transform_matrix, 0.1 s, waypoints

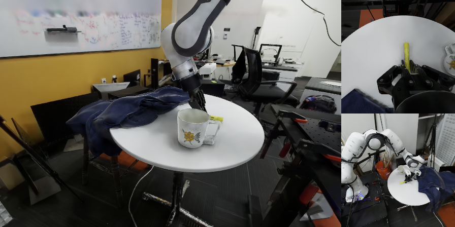R 496 -30 15, -50 3 -86, 7 100 0, 25. Camera 460 521 282, 27 -85 -45, -94 -33 4
matrix: -0.862 0.066 -0.503 0.496 0.057 0.998 0.033 -0.030 0.504 -0.001 -0.863 0.015; gripper: 0.025

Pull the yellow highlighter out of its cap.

matrix: -0.862 0.064 -0.503 0.495 0.055 0.998 0.032 -0.029 0.504 -0.001 -0.864 0.015; gripper: 0.032
